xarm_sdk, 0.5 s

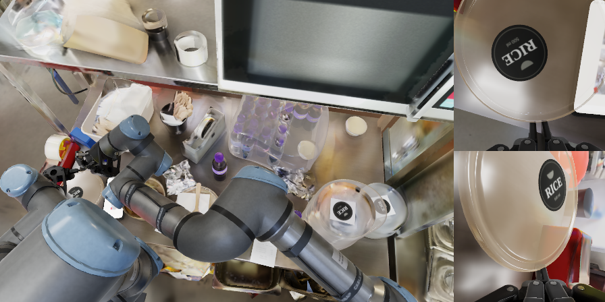R 417 548 65, -26 71 -65, -21 62 76, 0. L 258 497 68, 0 -3 -100, 33 -94 3, 8. Camera 77 -6 1040, 45 8 -89, 17 -99 0
right.set_servo_cartesian([416.8, 548.2, 65.3, 130.6, -0.8, -160.3])
right.set_gripper_position(3)
left.set_servo_cartesian([258.2, 496.7, 68.4, 178.3, 0.4, 19.0])
left.set_gripper_position(80)

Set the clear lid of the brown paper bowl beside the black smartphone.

right.set_servo_cartesian([407.7, 569.2, 34.9, 130.5, -0.7, -158.1])
right.set_gripper_position(1)
left.set_servo_cartesian([256.1, 514.6, 41.6, 178.7, 0.1, 21.0])
left.set_gripper_position(78)
